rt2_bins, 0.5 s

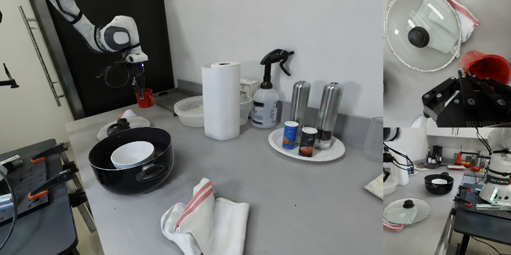R 587 230 139, 1 2 -100, 68 73 2, 4. Camera 250 -668 387, 51 74 -43, 79 -60 -9

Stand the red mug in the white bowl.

0 99 83 148 118 128 116 255
